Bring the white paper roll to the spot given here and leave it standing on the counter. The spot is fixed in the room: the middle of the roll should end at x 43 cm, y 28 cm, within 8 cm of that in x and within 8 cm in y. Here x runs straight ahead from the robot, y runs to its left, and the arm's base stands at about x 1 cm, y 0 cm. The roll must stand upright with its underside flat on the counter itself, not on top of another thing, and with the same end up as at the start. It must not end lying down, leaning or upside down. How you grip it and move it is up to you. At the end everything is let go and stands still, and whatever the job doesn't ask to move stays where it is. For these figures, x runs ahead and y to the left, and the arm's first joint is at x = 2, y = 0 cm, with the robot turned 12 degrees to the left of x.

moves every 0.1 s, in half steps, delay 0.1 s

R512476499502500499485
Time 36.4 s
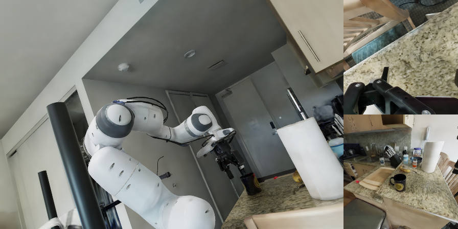C488 R558551468506599488466513593089e461466399

R524454497503498497485
R544416495507498496487
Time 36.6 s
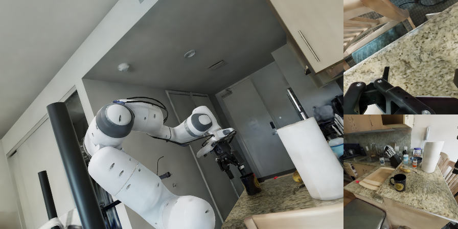C488 R558550468507599489466513593082e462466399

R560386491508496493500
R568366484508496493500
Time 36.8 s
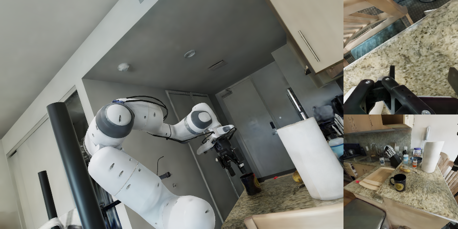C488 R561546469508599492466511593074e462466399

R572360481507496494500
R578364481507496494500
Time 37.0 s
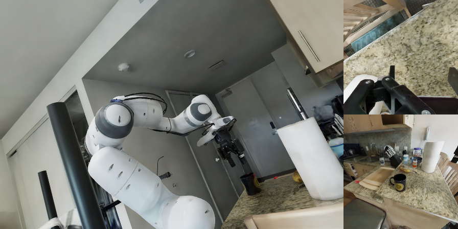C488 R565536468511599495466508594074e462466399

R583370484505496496500
R597382484505496496500
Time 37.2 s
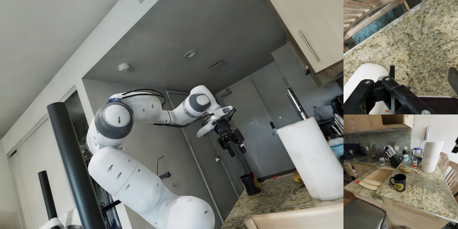C488 R570527467513599498465506594074e463466399

R608392483503494497500
R610412484503494497500
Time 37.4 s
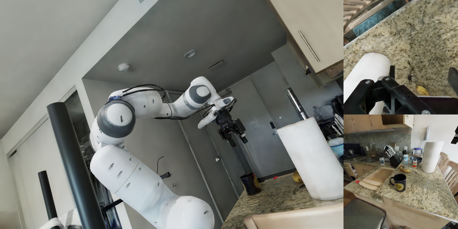C488 R576518466515599501465504594074e466465400

R608430485502496499500
R600444485502496499500
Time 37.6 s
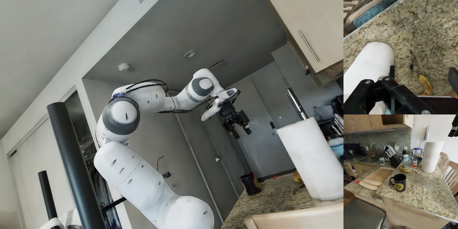C488 R584512466517598504464503593074e470464401

R600454485502496499500
R600460485502496499500
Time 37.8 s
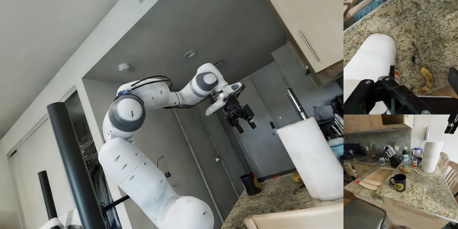C488 R591509465518598506464501593074e475463403

R600464485501496498500
R599470488
